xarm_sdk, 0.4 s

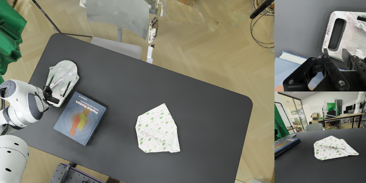R 446 474 82, -1 -1 -100, 96 28 -1, 35. Camera 519 -4 1066, 17 7 -98, 41 -91 0
arm.set_servo_cartesian([445.5, 474.0, 82.2, -179.4, 0.2, 106.4])
arm.set_gripper_position(336)

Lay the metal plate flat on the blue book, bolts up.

arm.set_servo_cartesian([436.7, 490.2, 71.2, -179.4, 0.3, 97.2])
arm.set_gripper_position(337)
